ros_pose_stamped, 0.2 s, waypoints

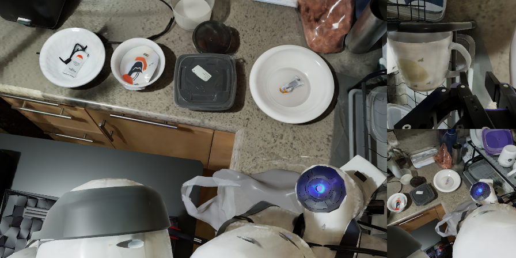R 183 -528 158, 5 -47 -88, -4 88 -47, 30. Camera 66 -196 1036, 28 3 -96, 12 -99 0
pose: {position: {x: 0.1832, y: -0.5279, z: 0.1579}, orientation: {x: -0.024, y: 0.970, z: -0.240, w: 0.018}}
gripper: {position: 0.0298}

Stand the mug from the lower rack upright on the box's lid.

pose: {position: {x: 0.1826, y: -0.5290, z: 0.1552}, orientation: {x: -0.023, y: 0.970, z: -0.240, w: 0.020}}
gripper: {position: 0.0300}
